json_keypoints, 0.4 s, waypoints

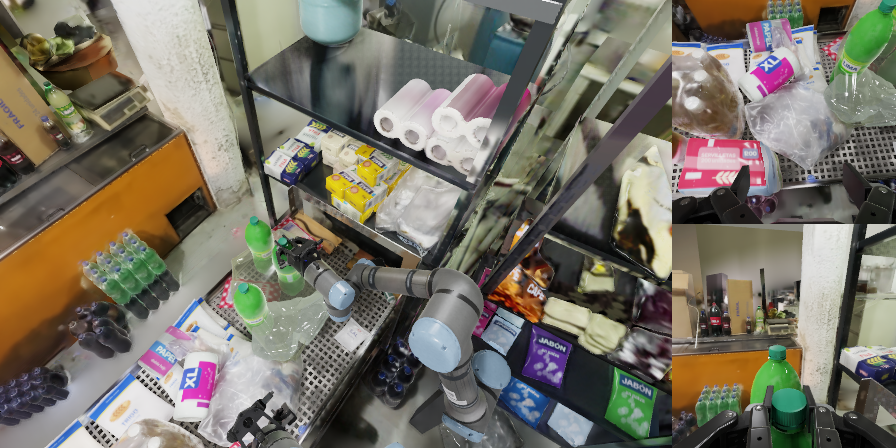R 747 -107 348, 98 -12 -14, -12 -99 0, 31. L 374 313 418, 49 1 -87, -1 -100 -1, 88. Camera 178 274 1341, 38 -45 -81, -76 -65 0
{"right": {"points": [628.9, -93.4, 364.8, 749.9, -82.3, 348.6, 743.9, -132.5, 348.4]}, "left": {"points": [315.1, 311.9, 522.5, 373.8, 258.8, 417.5, 374.7, 366.3, 418.7]}}

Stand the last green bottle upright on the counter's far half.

{"right": {"points": [629.9, -93.4, 358.0, 749.1, -97.5, 341.3, 746.8, -117.4, 341.3]}, "left": {"points": [315.1, 311.9, 522.5, 373.8, 258.8, 417.5, 374.7, 366.4, 418.7]}}
